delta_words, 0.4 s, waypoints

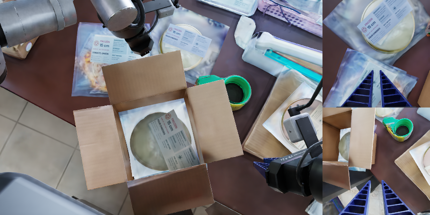R 202 772 45, -46 85 27, 88 37 31, 25. L -44 943 359, 25 97 3, 44 -8 -90, 15. Camera 1004, 0 98 20, 100 0 0

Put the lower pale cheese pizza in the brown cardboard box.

R right 0 close 1 L right 1 down 5 ccw 1 open 1
